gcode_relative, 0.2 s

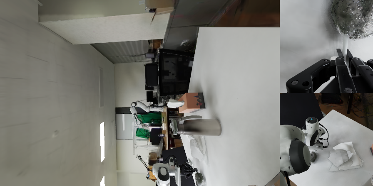R 506 455 23, 1 0 -100, -60 80 0, 6. Camera 95 -612 385, 82 57 8, 5 7 -100

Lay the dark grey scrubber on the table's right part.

G91 G1 X0.8 Y-18.8 Z48.1 A0.1 B0.5 C-1.4 S0.0
